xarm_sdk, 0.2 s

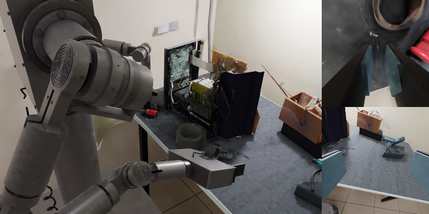R 310 -406 212, 93 0 -38, 10 -96 26, 82. L 419 224 23, 0 0 -100, -46 -89 0, 15. Camera -144 -791 768, 45 71 -55, 84 -53 0
right.set_servo_cartesian([310.3, -405.8, 211.8, 144.8, -62.6, 38.2])
right.set_gripper_position(850)
left.set_servo_cartesian([419.0, 223.8, 23.0, 179.9, 0.2, -27.1])
left.set_gripper_position(160)

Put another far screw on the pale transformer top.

left.set_servo_cartesian([418.9, 224.0, 21.1, 179.9, 0.1, -27.2])
left.set_gripper_position(154)
